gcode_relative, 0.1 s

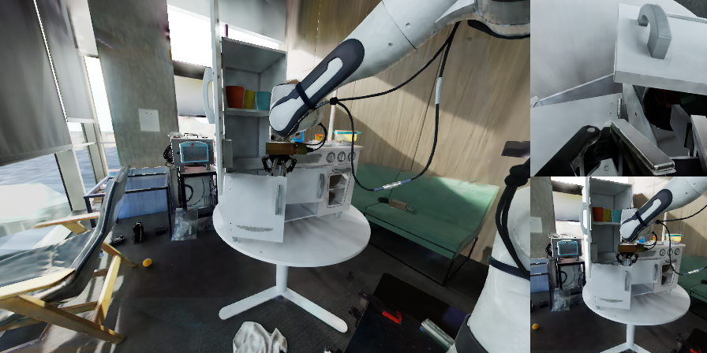R 602 -92 -111, 18 -18 -97, 67 75 -1, 44. Camera 134 409 88, 71 -65 -28, -67 -74 3

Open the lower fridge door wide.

G91 G1 X-9.7 Y11.3 Z-0.4 A1.1 B-0.1 C0.7 S45.0
